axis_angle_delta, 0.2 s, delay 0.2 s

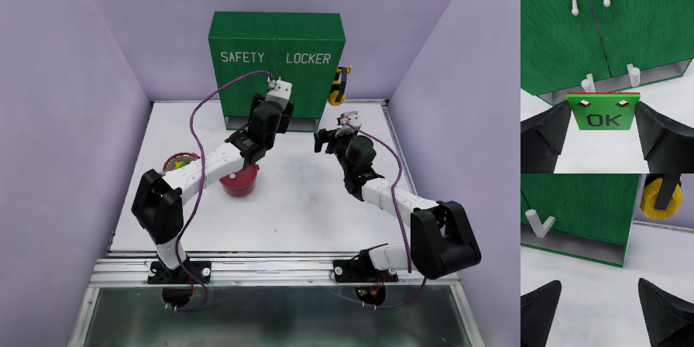R 424 -197 197, 97 21 -9, 22 -98 1, 81. L 448 1 273, 96 -18 -21, -22 -96 -16, 67. Camera -107 37 850, 49 0 -87, -1 -100 0

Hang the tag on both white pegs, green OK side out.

right position: 0.0 0.0 0.0; gripper: 8.1
left position: 4.5 -1.1 3.3; rotation: -0.63 -0.60 0.50 18.1; gripper: 2.7
